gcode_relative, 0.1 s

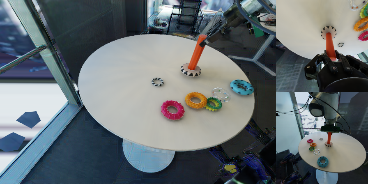R 623 -53 181, 42 31 -85, -58 81 0, 40. Camera 274 497 457, 59 -36 -72, -50 -86 2

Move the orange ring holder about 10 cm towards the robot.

G91 G1 X-9.6 Y-0.2 Z-0.5 A0.0 B0.0 C0.0 S0.1
